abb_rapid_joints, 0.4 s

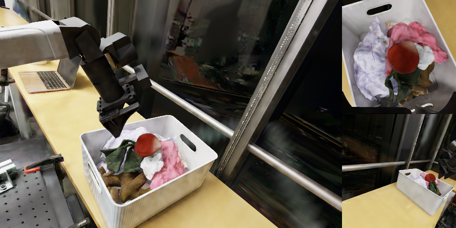R joints 3 123 138 -75 12 19, 469 1 243, 48 -18 -86, -34 -94 0, 58. Camera 281 -387 560, 62 62 -49, 77 -60 22
MoveAbsJ [2.6,123.3,137.7,-75.4,11.5,19.4], vmax, fine, tool0;
g_MoveTo 57.6;

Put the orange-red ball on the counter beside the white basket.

MoveAbsJ [2.6,126.3,137.9,-71.7,11.7,19.3], vmax, fine, tool0;
g_MoveTo 57.3;
